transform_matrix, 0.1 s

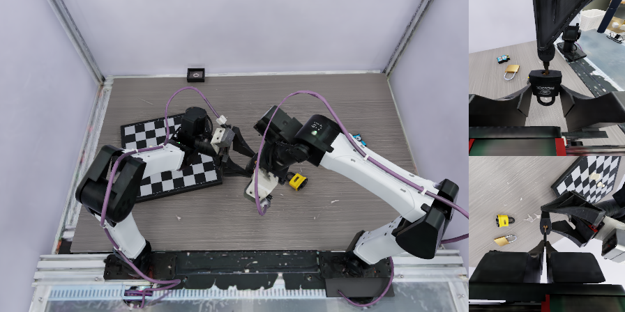R 228 -49 238, 18 38 -91, 35 84 42, 5. L 248 -14 168, -33 -94 -7, -94 33 -4, 54. Camera -172 12 953, 49 2 -87, 0 -100 -3
right matrix: -0.919 0.352 0.177 0.228 0.394 0.838 0.378 -0.049 -0.015 0.417 -0.909 0.238; gripper: 0.005
left matrix: -0.056 -0.944 -0.325 0.248 -0.053 0.328 -0.943 -0.014 0.997 -0.035 -0.069 0.168; gripper: 0.054

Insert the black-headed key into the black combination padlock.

right matrix: -0.926 0.346 0.147 0.229 0.376 0.849 0.370 -0.043 0.003 0.398 -0.917 0.221; gripper: 0.000
left matrix: -0.084 -0.939 -0.333 0.247 -0.033 0.337 -0.941 -0.016 0.996 -0.068 -0.059 0.175; gripper: 0.013
